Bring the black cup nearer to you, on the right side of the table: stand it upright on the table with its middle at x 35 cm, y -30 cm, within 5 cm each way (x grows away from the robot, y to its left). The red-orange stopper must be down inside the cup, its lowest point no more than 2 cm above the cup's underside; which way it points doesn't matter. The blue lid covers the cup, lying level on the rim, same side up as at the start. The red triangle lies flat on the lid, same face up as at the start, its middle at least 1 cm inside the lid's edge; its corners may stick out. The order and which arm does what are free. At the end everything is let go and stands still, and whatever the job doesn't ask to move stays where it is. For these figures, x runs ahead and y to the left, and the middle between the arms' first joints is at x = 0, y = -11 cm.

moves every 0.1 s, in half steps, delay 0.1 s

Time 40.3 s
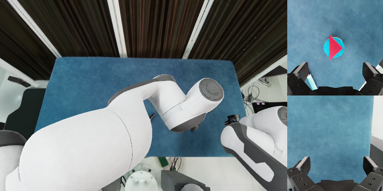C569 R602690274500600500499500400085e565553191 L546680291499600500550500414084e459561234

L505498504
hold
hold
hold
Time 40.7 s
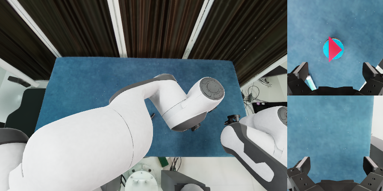C569 R602690274500600500499500400085e565553191 L547680291500600499550500414084e459561234

hold
hold
hold
hold
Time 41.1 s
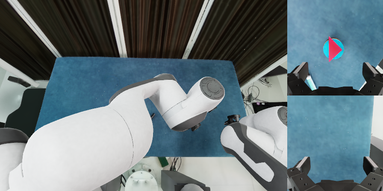C569 R602690274500600500499500400085e565553191 L547680291500600499550500414084e459561234

hold
hold
hold
hold
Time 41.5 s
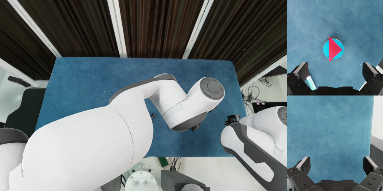C569 R602690274500600500499500400085e565553191 L547680291500600499550500414084e459561234

hold
hold
hold
hold
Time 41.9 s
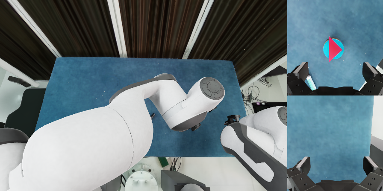C569 R602690274500600500499500400085e565553191 L547680291500600499550500414084e459561234

done
